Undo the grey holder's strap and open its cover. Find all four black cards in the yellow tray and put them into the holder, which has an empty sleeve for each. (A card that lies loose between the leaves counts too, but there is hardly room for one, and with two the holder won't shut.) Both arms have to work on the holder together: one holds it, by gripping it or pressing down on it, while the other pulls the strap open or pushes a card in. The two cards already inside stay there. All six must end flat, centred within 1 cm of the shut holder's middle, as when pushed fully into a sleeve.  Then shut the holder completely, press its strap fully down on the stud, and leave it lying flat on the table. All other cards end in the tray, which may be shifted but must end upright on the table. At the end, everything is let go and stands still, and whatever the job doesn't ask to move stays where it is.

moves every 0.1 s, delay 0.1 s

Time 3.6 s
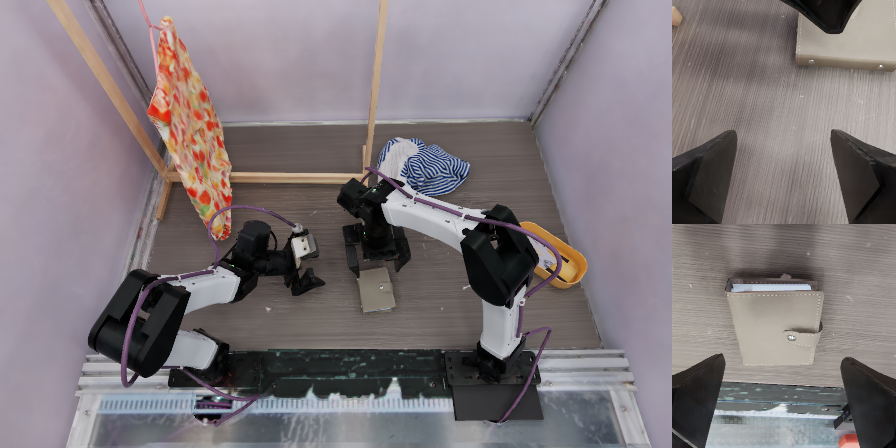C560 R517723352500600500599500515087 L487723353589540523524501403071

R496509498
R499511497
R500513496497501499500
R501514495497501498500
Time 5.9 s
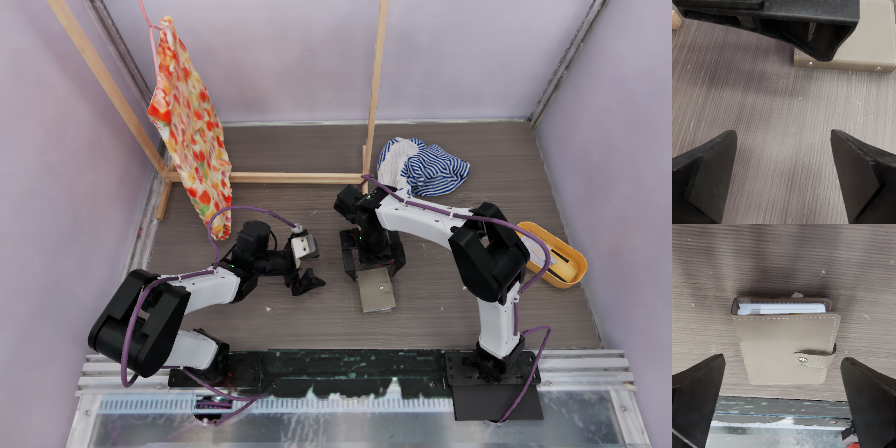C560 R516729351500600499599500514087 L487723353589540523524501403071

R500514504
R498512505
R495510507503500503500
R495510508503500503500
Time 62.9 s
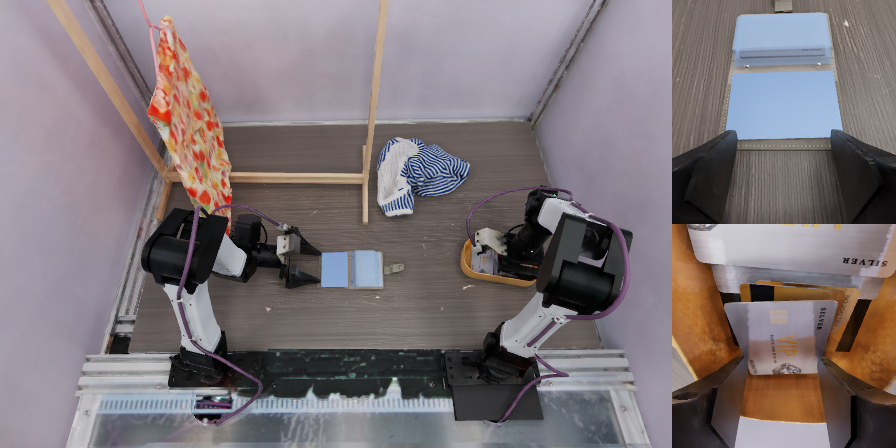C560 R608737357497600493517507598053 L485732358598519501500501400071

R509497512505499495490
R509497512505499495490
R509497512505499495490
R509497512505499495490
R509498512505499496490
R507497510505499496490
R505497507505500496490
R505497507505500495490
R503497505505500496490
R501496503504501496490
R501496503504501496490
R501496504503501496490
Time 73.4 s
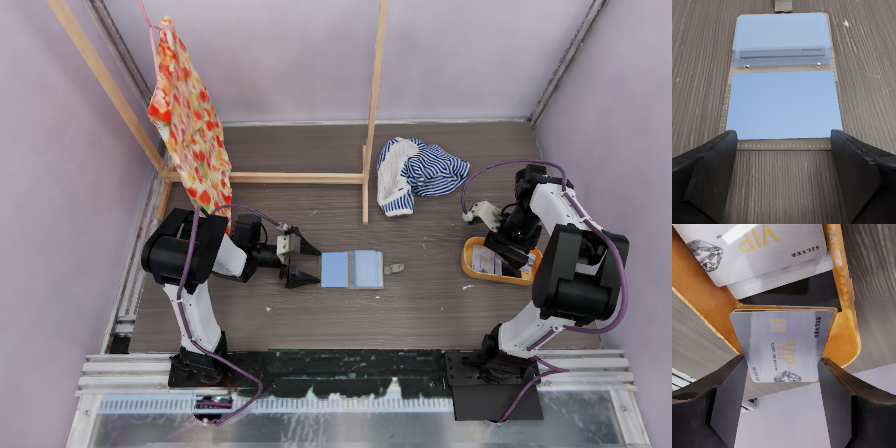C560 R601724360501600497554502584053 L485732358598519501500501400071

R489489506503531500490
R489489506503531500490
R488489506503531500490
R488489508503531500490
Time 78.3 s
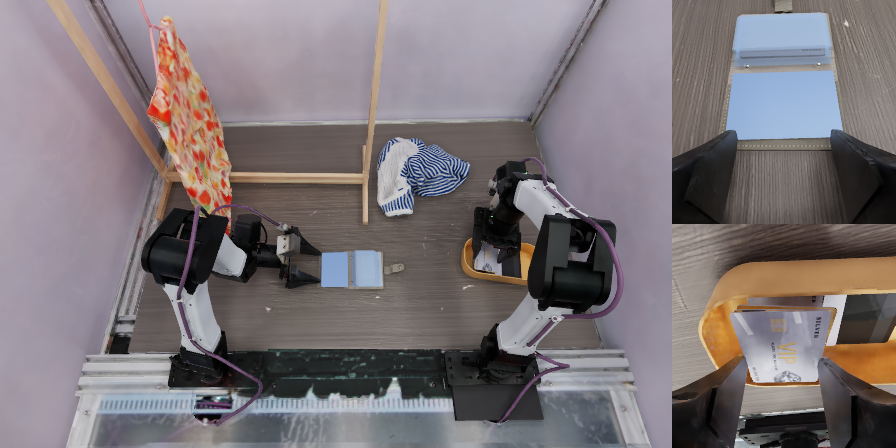C560 R586728363500600502598501479053 L485732358598519501500501400071

R502523494496500498490
R502523494496500499490
R502522493496500499490
R502519492496500499490
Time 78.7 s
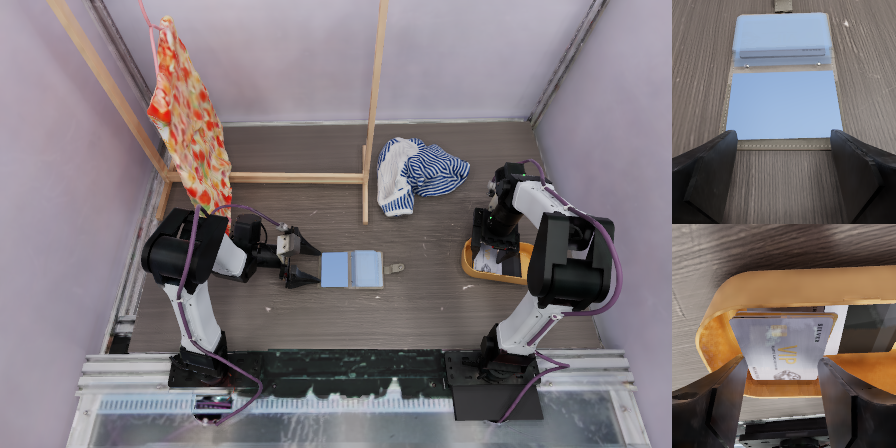C560 R586730364500600503598501479053 L485732358598519501500501400071

R502517492496500499490
R502517492495500499490
R502516492495500499490
R502515492495500499490
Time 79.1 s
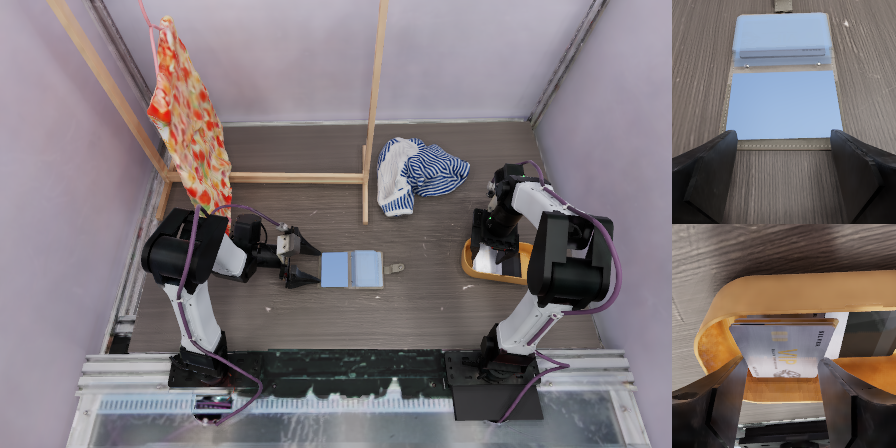C560 R586732364500600502598501479053 L485732358598519501500501400071

R501509493497500499490
R501502497
R501501497
R501500497
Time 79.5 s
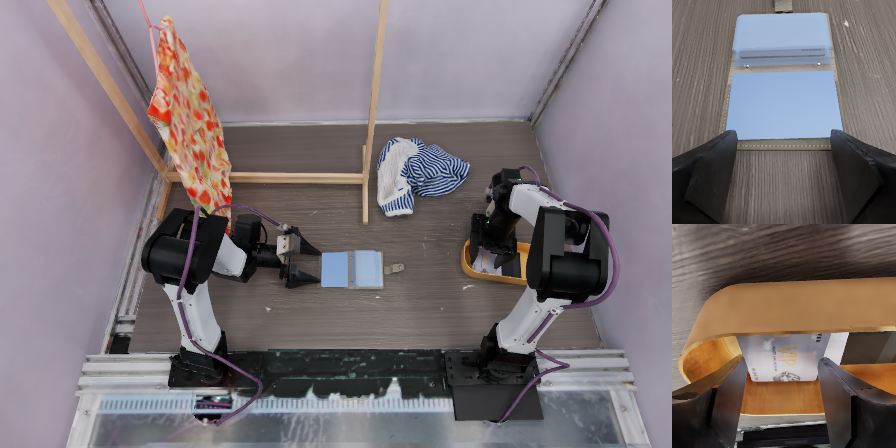C560 R586735362500600499598500479053 L485732358598519501500501400071

R501499497
R501499497
R501499497
R501499497
R501498498
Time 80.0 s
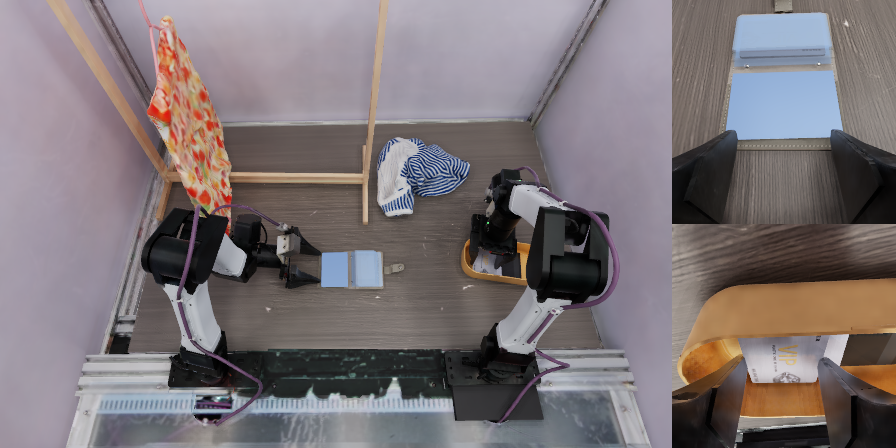C560 R586735362500600500598500479053 L485732358598519501500501400071

R500498498
hold
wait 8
R500499501500500500514
R500499501500500500514
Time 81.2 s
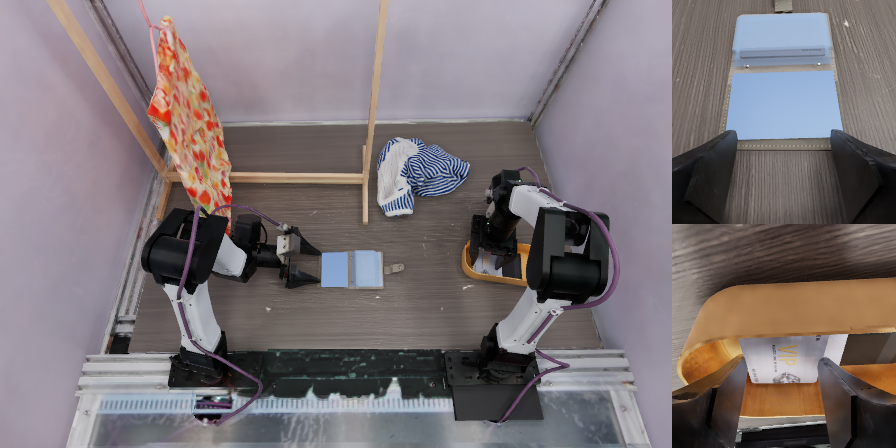C560 R586735362501600499598499479053 L485732358598519501500501400071

R500500501500500500512
R500500502
R500503503
R500506503
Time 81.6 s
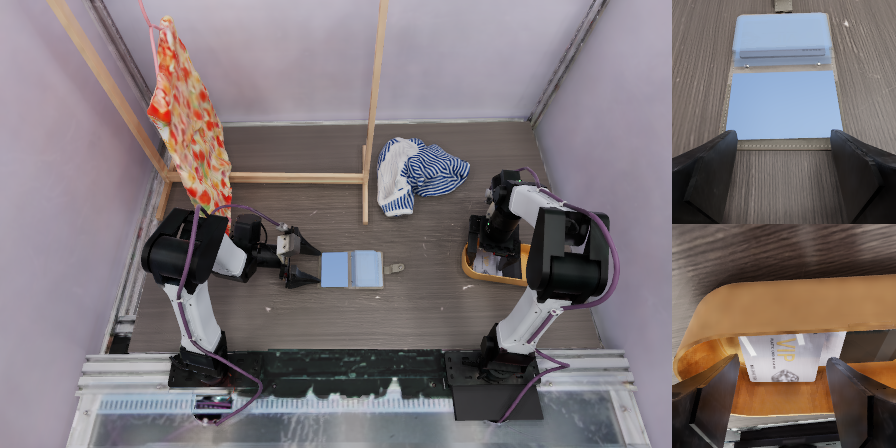C560 R587735361502600498598498479066 L485732358598519501500501400071

R499506503
R499509502
R499511503
R499511504
R499509505
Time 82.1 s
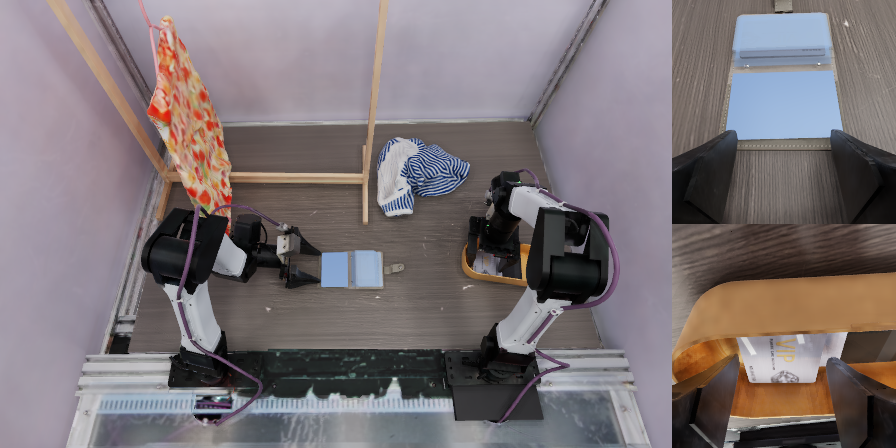C560 R587736361502600498598498479066 L485732358598519501500501400071

R499508504
R500508504
R500508503
R499508503
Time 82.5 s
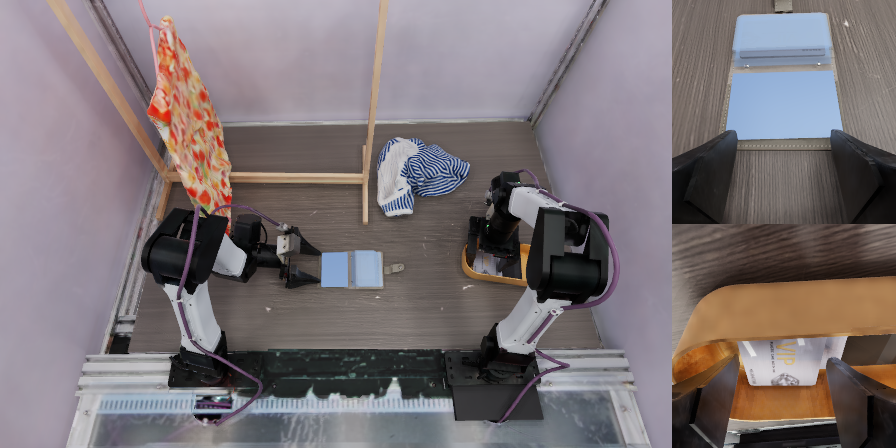C560 R587736361502600499598498479066 L485732358598519501500501400071

R499507503
R499504502
R499502502
R499502502
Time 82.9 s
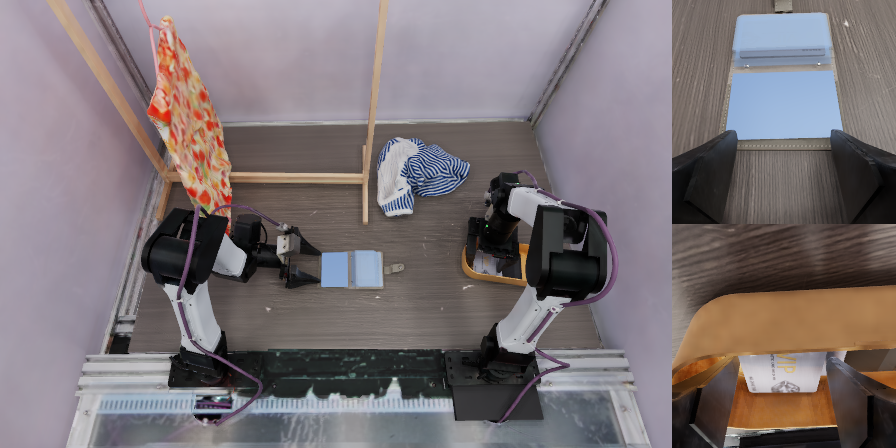C560 R587737361502600498598498479066 L485732358598519501500501400071

R499502502
R499502502
R499502502
R499502502
R499502502
R500502502
R500502502
R500502502
R499502502501500501479
R499502502501500501479
R499502502501500501483
R499502502501500501492
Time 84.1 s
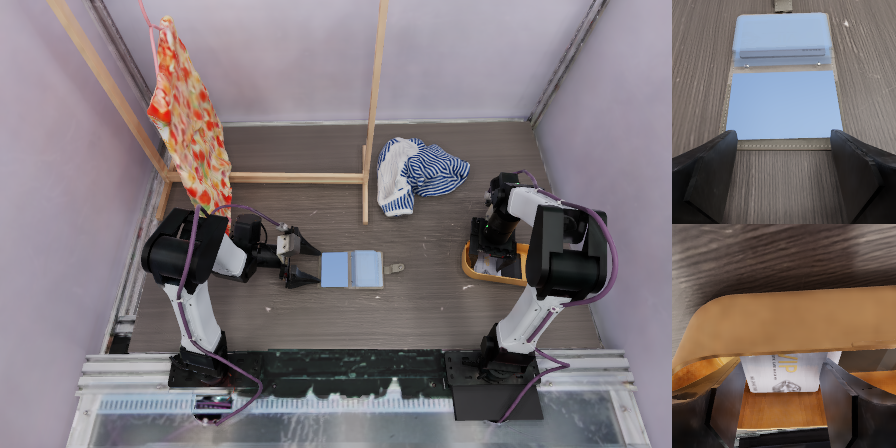C560 R587737361502600498598497479054 L485732358598519501500501400071

R499502502501500501492
R499502502501500501492
R498502502
R499502502
R499502502
R499502502
R498502502
R498502502
R499502502
R499502501
R499502501
R499502502
R499502502
R499502502
R498502502
R499496502
R499490503
R499480503
R499469503
R497458503501499501490
R496449501
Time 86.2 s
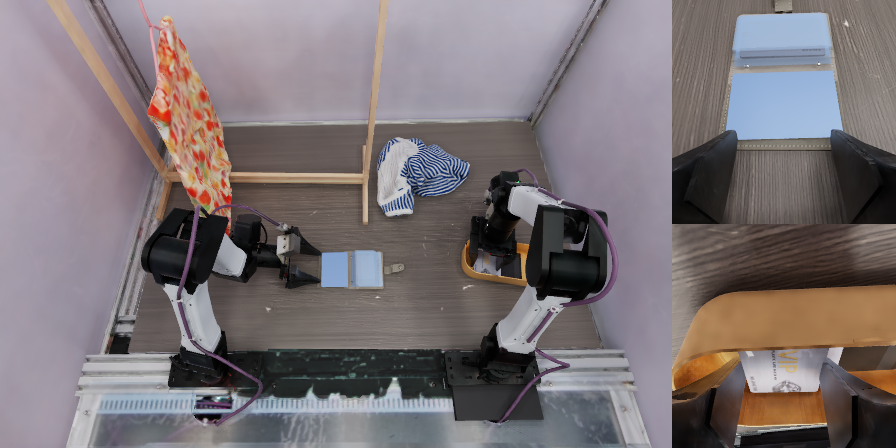C560 R587737362501600498598498479054 L485732358598519501500501400071

R487450497501496500490
R479453492501494500490
R465465487500490500490
R458474483499488501490
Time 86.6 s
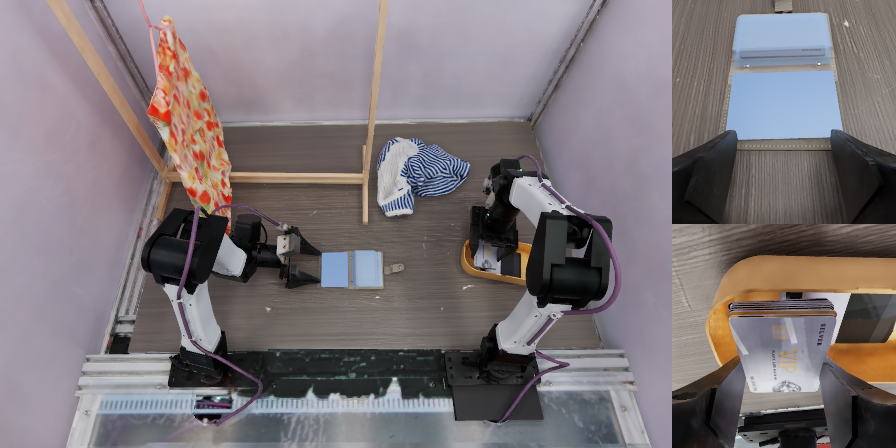C560 R583727363501600500599499484054 L485732358598519501500501400071

R465479485499491501490
R465484484499491501490
R464487483499492500490
R466488483499492500490
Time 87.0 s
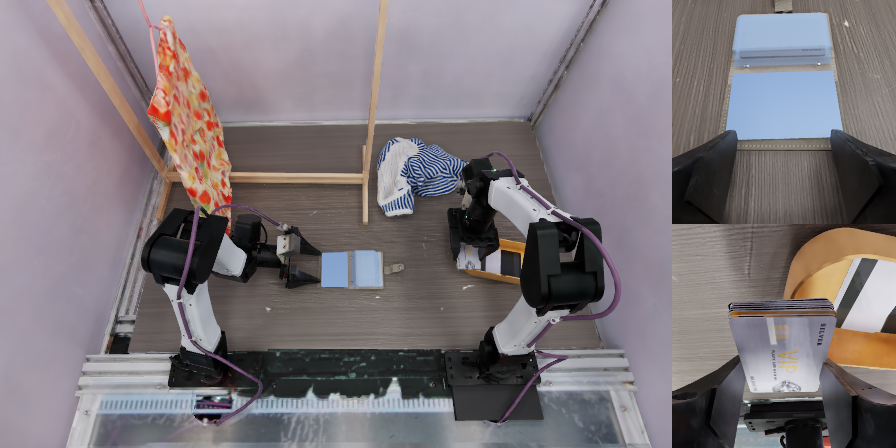C560 R572725362500600500600500497054 L485732358598519501500501400071

R462491482500491500490
R462494482500491500490
R473494485500494500490
R477500488500495501490
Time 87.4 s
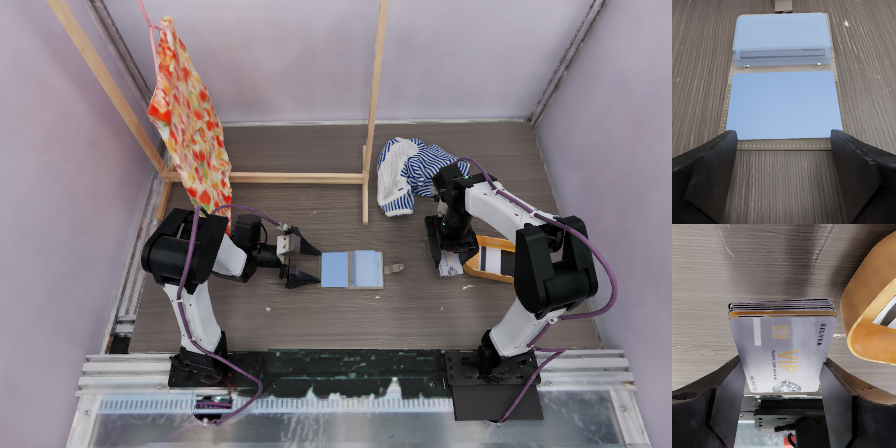C560 R561725358501600499600499509054 L485732358598519501500501400071

R482507492501497501490
R488516494
R491520494
R495515497
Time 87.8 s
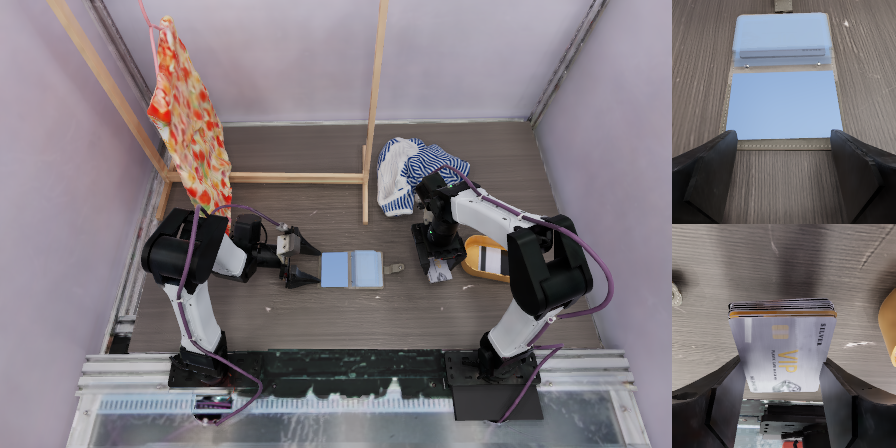C560 R554730355500600499599500516054 L485732358598519501500501400071

R498512500
R498508502
R498505500
R499504498
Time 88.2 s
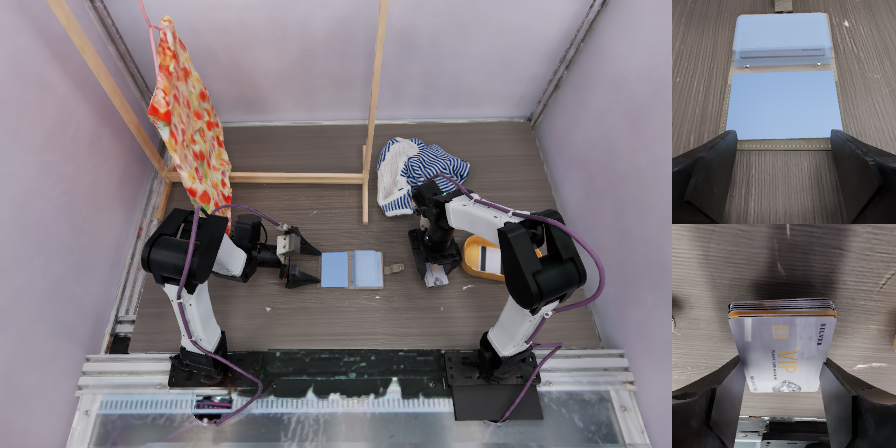C560 R553735355500600499599500516054 L485732358598519501500501400071

R499503498
R499503498
R500504497
R500502497
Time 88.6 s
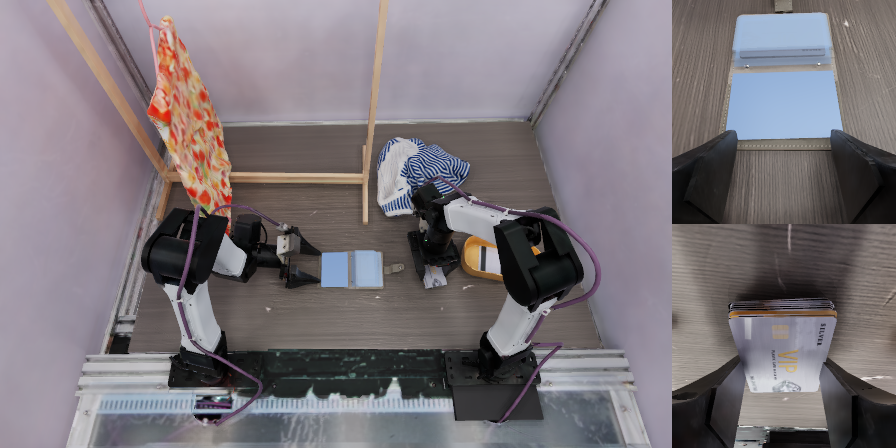C560 R553738355500600500599500516054 L485732358598519501500501400071

R500502497
R500504497
R500504497
R500504497
R500504497
R500504497
R500504497
R500504497
R500504497
R500504497
R500504497
R500504497
R500504497
R500504497
R500504497
R500502497
R500501497
R500501497499501500514
R500501497499501500508
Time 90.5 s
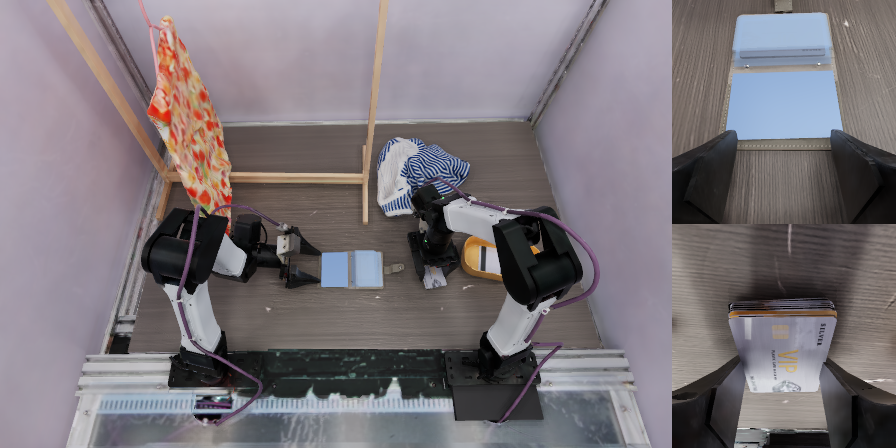C560 R553739355500600500599500516054 L485732358598519501500501400071

R500501497499501500506
R500501497
R500501497
R501501497
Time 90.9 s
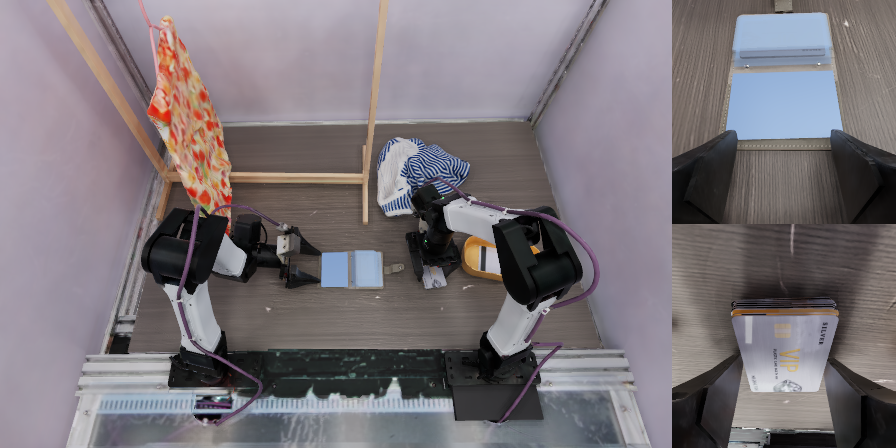C560 R553739355499600499599501516061 L485732358598519501500501400071

R501501497
R500496498
R500492498
R500487499
R500482500
R499478501
R498474503
R498475504
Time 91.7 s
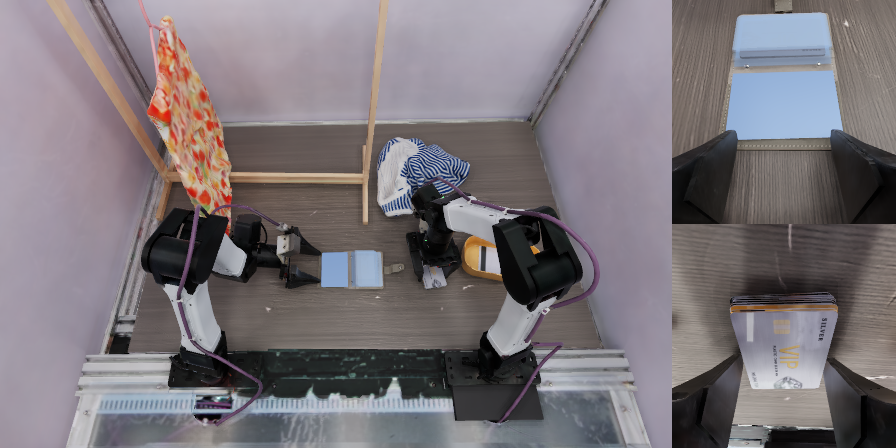C560 R553738355500600498599500515061 L485732358598519501500501400071

R498478503
R499481501
R499482502
R498482503
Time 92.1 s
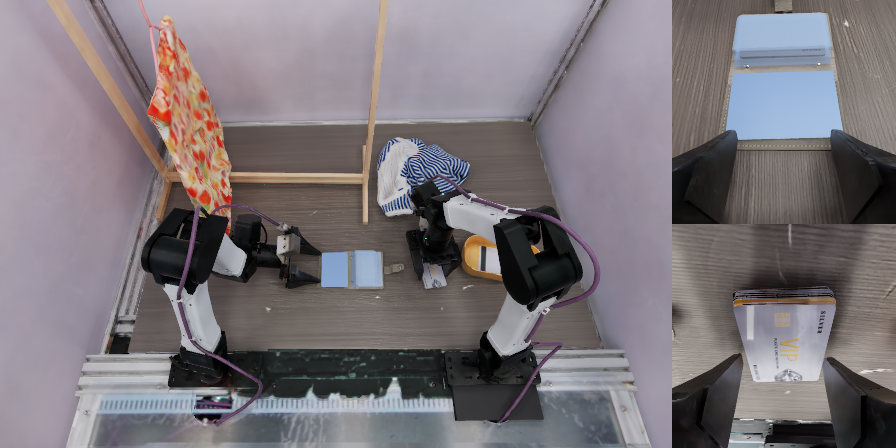C560 R553736355500600497599500515061 L485732358598519501500501400071

R498482503
R498484503
R499488502
R501494500
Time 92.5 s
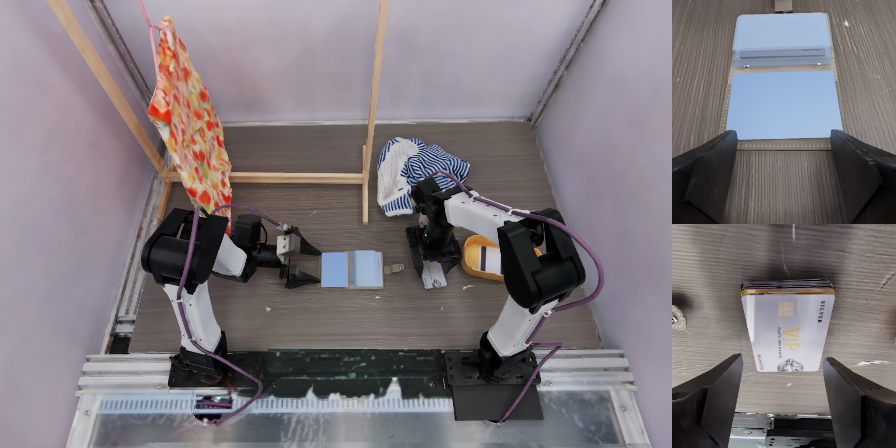C560 R552733356499600499599501515061 L485732358598519501500501400071

hold
R501502499
R501502500
R500502501
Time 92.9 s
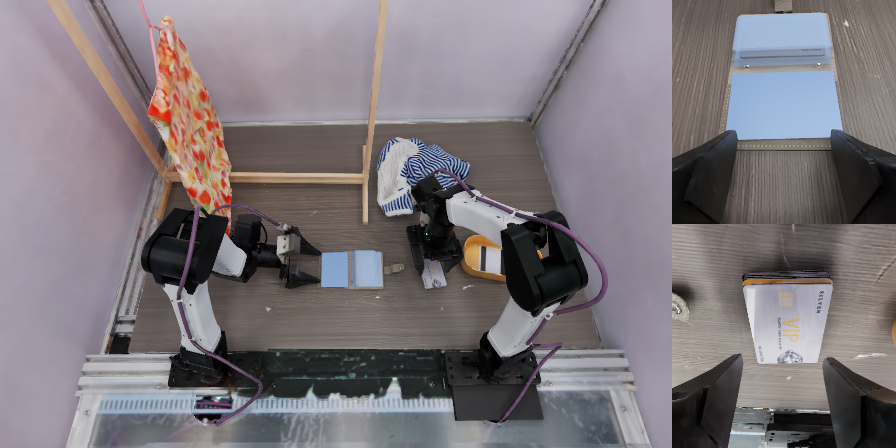C560 R552731356499600499599501515061 L485732358598519501500501400071

R500502501
R500502501
R500502501
R500502501
R500502500
R501502500
R501503499500500496505
R502505499501500493505
R502508499501500490500
R503510500501500489500
R504511501501500491500
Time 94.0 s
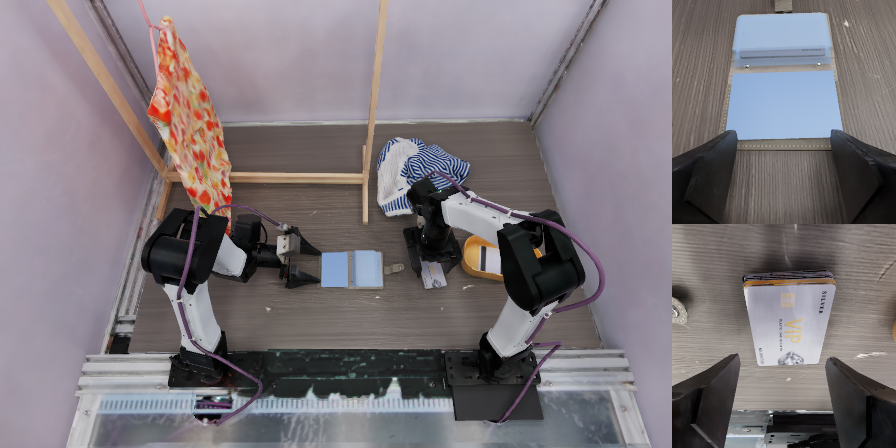C560 R552733355505600499599496516065 L485732358598519501500501400071

R504511503502501493500
R503510504503501495500
R502510504502501497500
R502512502
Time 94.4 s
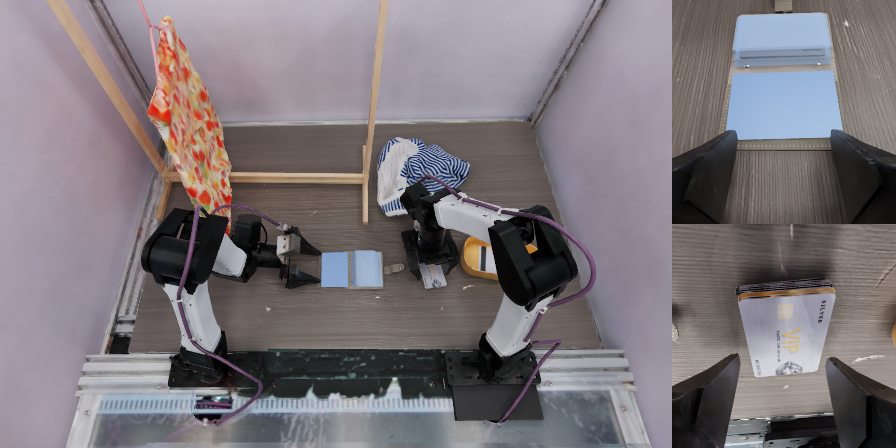C560 R552735355510599500598490516065 L485732358598519501500501400071

R503511500
R503509499
R504506498
R504505497
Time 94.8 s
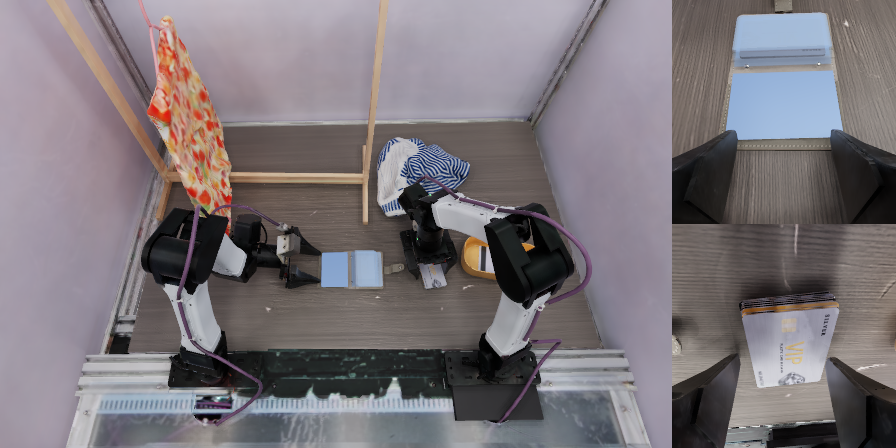C560 R552736356511599501598489516065 L485732358598519501500501400071

R505505496
R505505496
R504505496
R503504497
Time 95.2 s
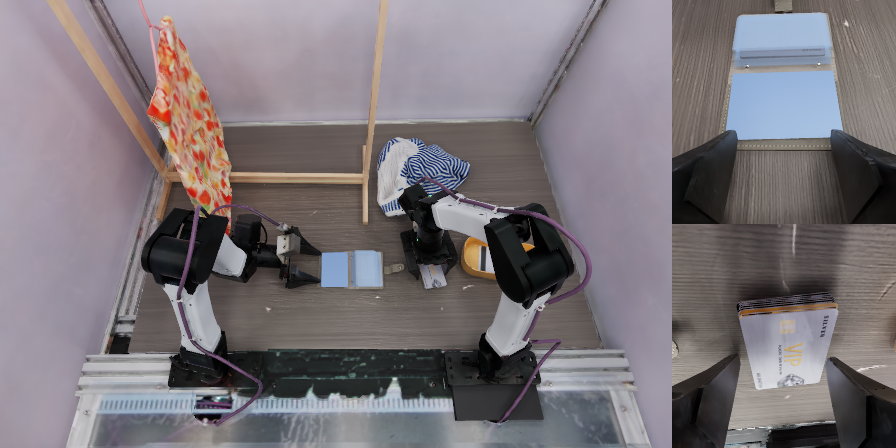C560 R552737356511599501598489516065 L485732358598519501500501400071

R502502499
hold
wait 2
R501501500500500500479
R501501500500500500479
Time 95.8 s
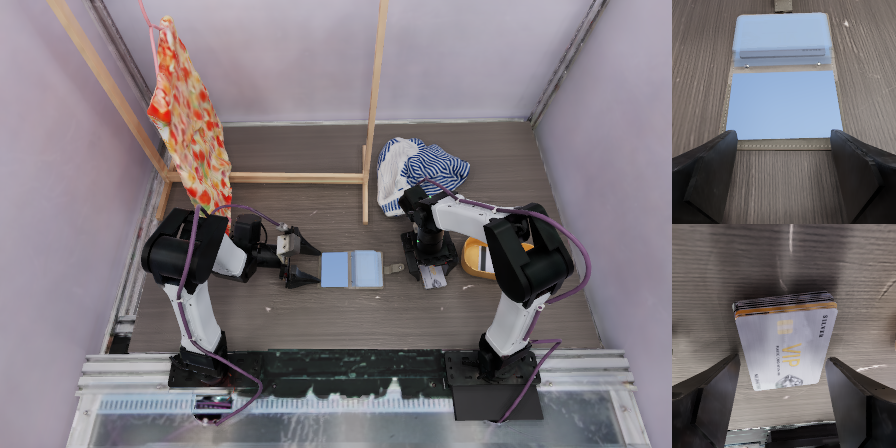C560 R552738356512599501598488516063 L485732358598519501500501400071

R501501500500500499484
R500501500500500499492
R500500500500500500492
R501500500500500500492
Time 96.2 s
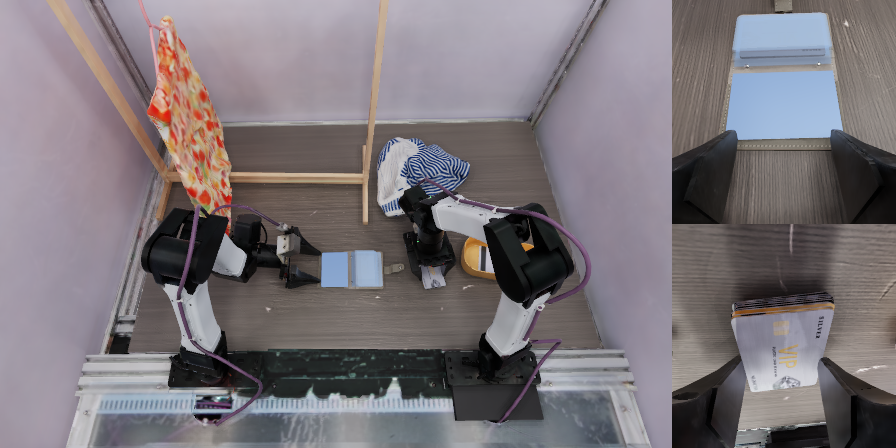C560 R552738356512599501598488516053 L485732358598519501500501400071

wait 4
R500491500
R500483500
R502470500
R504458502
R511450504501501501490
R517446507503502502490
R531455505502505502490
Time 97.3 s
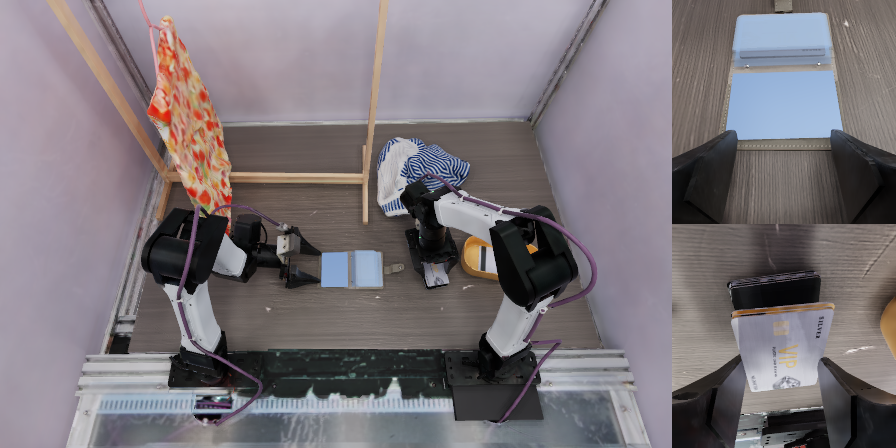C560 R554731356513599500598487515053 L485732358598519501500501400071

R540464503501507501490
R531474501500504501490
R532480503500504501490
R533484504501505502490
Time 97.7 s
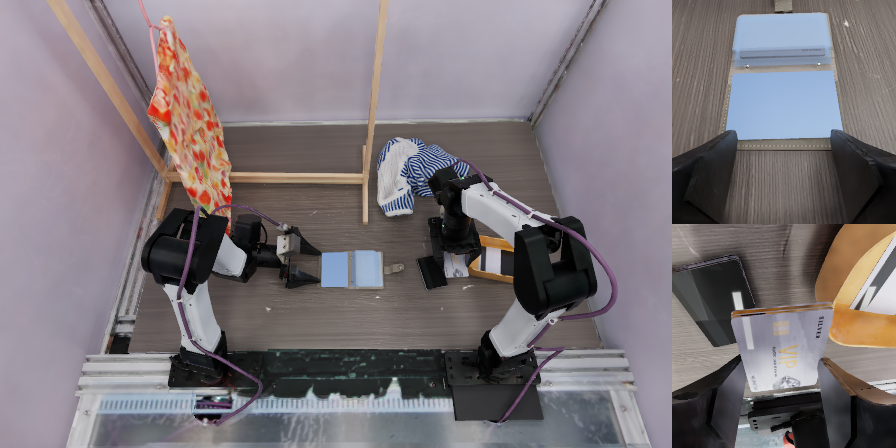C560 R565725357514599499599486504053 L485732358598519501500501400071

R532485505501505502490
R536486506502507502490
R532487505502505502490
R530487506502504503490
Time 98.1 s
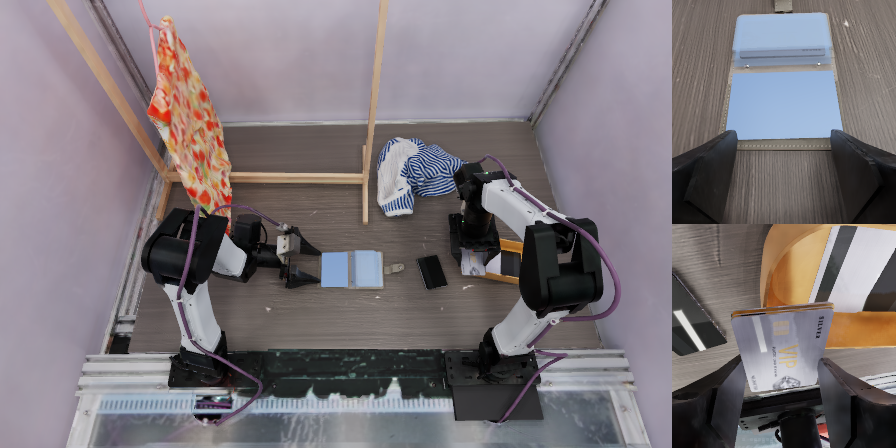C560 R576724358514599497599486495053 L485732358598519501500501400071

R522487506503503503490
R517489507503501502490
R513490508503500502490
R512491508504500502490
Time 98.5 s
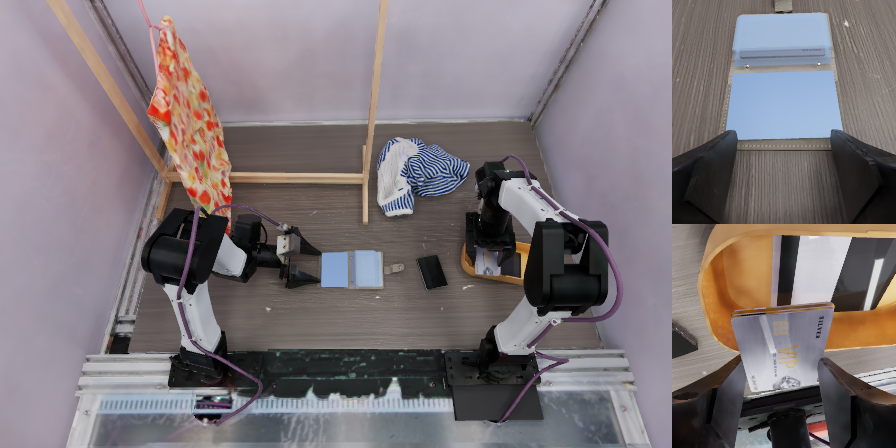C560 R583724358514599495598486488053 L485732358598519501500501400071

R513492509504501502490
R511493509503501502490
R507493509503500502490
R505494509503499502490
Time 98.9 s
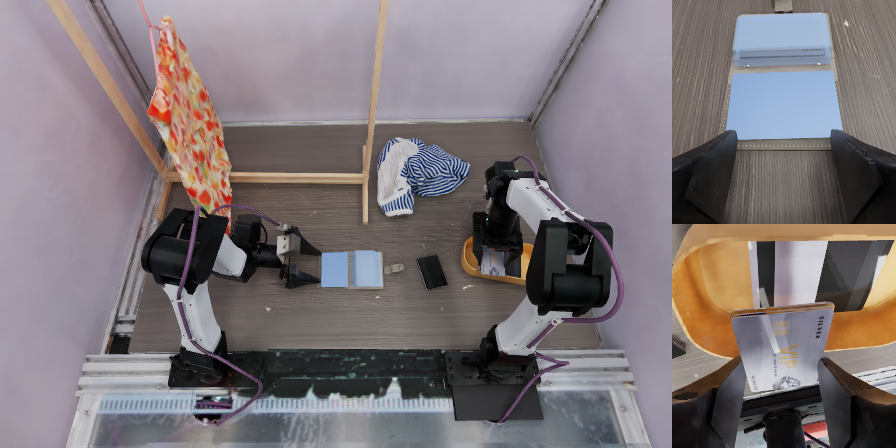C560 R588724358513599494598486485053 L485732358598519501500501400071

R505496510504499502490
R506497510504499502490
R506497510503500502490
R504497508503499502490
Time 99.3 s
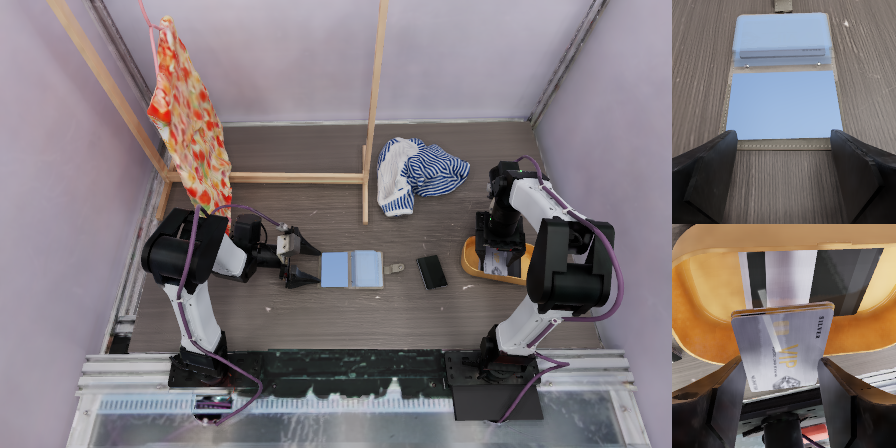C560 R589725359513599495598486483053 L485732358598519501500501400071

R501496507502498502490
R500494507503498502490
R500493506502498502490
R500493506502498502490
